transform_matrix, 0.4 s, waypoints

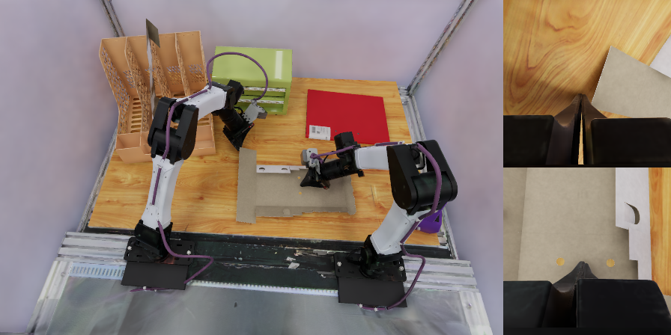R 257 -120 21, -6 83 -55, 100 8 1, 0. L 394 106 16, -6 -44 -89, -81 -50 30, 0. Camera -197 22 895, 50 3 -87, 7 -100 0
right matrix: -0.048 0.997 -0.060 0.257 0.548 0.077 0.833 -0.120 0.835 0.007 -0.550 0.021; gripper: 0.000
left matrix: 0.584 -0.810 -0.060 0.394 -0.742 -0.502 -0.444 0.106 0.329 0.304 -0.894 0.016; gripper: 0.000

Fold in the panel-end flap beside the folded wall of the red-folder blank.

right matrix: -0.023 0.997 -0.069 0.252 0.577 0.069 0.814 -0.123 0.816 -0.021 -0.577 0.014
left matrix: 0.563 -0.825 -0.037 0.351 -0.746 -0.489 -0.453 0.078 0.356 0.283 -0.891 0.072
